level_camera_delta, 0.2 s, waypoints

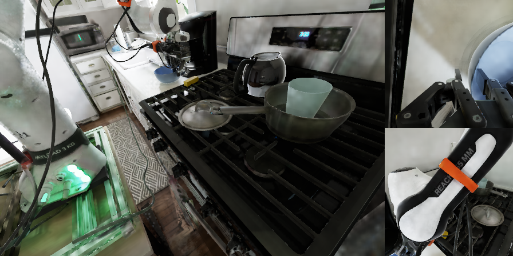R -131 297 895, -7 99 12, -72 -13 68, 29. Camera 356, -8 62 78, 99 13 0

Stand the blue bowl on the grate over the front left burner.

R501504505500500500471
